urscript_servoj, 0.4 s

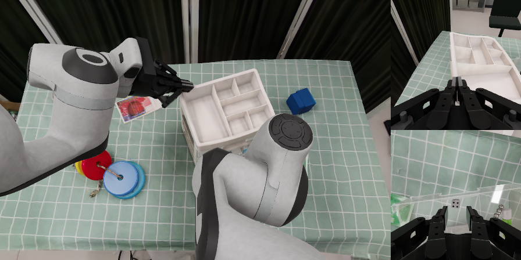R joints -38 -24 60 -163 37 143 107, 338 -166 127, -1 0 -100, -28 96 0, 30. L joints -26 -2 13 -138 -84 136 79, 520 23 263, 29 -78 -56, -94 -35 0, 1. Camera 168 -31 847, 38 3 -93, 9 -100 1
servoj([-0.6670, -0.4276, 1.0459, -2.8402, 0.6476, 2.5036, 1.8645]) # right
rq_move(166) # right
servoj([-0.4496, -0.0377, 0.2340, -2.4139, -1.4628, 2.3709, 1.3707]) # left
rq_move(251) # left

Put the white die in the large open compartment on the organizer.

servoj([-0.7529, -0.3233, 1.1328, -2.8460, 0.6046, 2.6174, 1.8940]) # right
servoj([-0.4515, -0.0296, 0.2319, -2.4177, -1.4627, 2.3784, 1.3737]) # left
rq_move(255) # left
